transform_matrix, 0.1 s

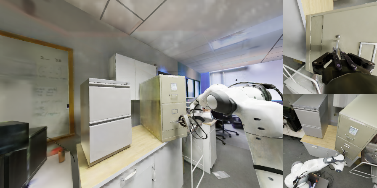R 619 -393 221, 94 -4 -34, 34 -2 94, 12. Camera 49 521 540, 81 -59 2, -59 -81 -3
matrix: 0.042 0.344 0.938 0.619 0.999 -0.024 -0.037 -0.393 0.010 0.939 -0.345 0.221; gripper: 0.012

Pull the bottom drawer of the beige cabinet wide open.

matrix: 0.011 0.345 0.939 0.534 1.000 -0.005 -0.010 -0.371 0.001 0.939 -0.345 0.222; gripper: 0.000
